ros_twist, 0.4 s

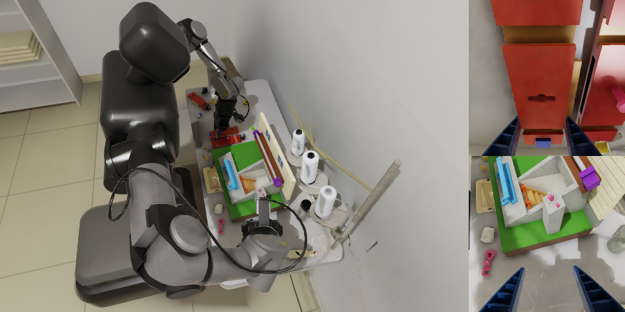R 289 -322 193, 18 68 -72, 98 -21 4, 52. L 239 252 19, -26 -1 -97, 5 -100 0, 42. Camera 115 -677 1085, 14 58 -80, 97 -23 0

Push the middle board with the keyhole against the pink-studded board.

right_twist: {linear: {x: 0.000, y: 0.000, z: 0.000}, angular: {x: 0.00, y: 0.00, z: 0.00}}
right_gripper: {position: 0.053}
left_twist: {linear: {x: 0.001, y: -0.002, z: -0.005}, angular: {x: 0.00, y: 0.00, z: 0.00}}
left_gripper: {position: 0.000}
